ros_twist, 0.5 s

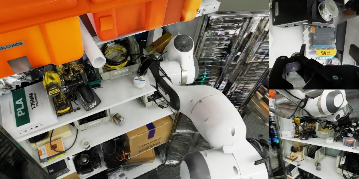R 745 -215 400, 51 -17 -84, 19 -94 30, 87. Camera 95 214 1150, 58 -24 -78, -37 -93 1

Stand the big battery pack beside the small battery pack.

twist: {linear: {x: 0.041, y: -0.016, z: -0.052}, angular: {x: 0.02, y: 0.08, z: -0.04}}
gripper: {position: 0.088}
